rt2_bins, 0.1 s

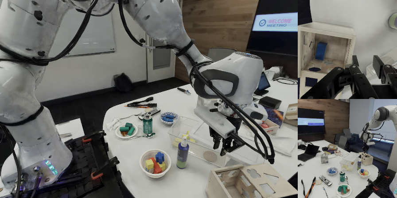R 557 -308 233, -2 0 -100, 17 98 -1, 30. Camera 136 -516 652, 45 77 -46, 86 -51 -2

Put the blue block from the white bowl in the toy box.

0 118 146 124 128 128 144 106
